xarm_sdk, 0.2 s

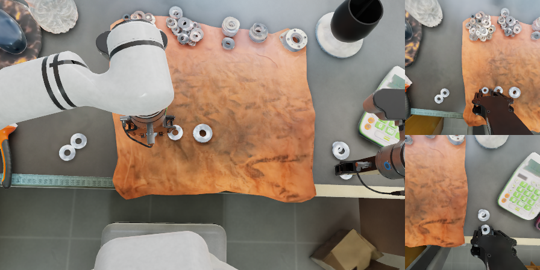R 219 -369 17, 0 0 -100, 0 -100 0, 30. L 298 27 21, -1 0 -100, 9 -100 0, 31. Camera 150 -1 698, 20 -10 -97, -2 -99 10
right.set_servo_cartesian([218.9, -368.7, 16.6, -179.7, 0.0, -0.1])
right.set_gripper_position(410)
left.set_servo_cartesian([298.0, 26.5, 21.2, -179.7, 0.3, 5.0])
left.set_gripper_position(420)

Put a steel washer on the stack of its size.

right.set_servo_cartesian([219.1, -369.3, 42.5, -179.9, -0.2, -0.1])
right.set_gripper_position(327)
left.set_servo_cartesian([298.6, 26.8, 47.9, -179.8, 0.2, 5.0])
left.set_gripper_position(399)
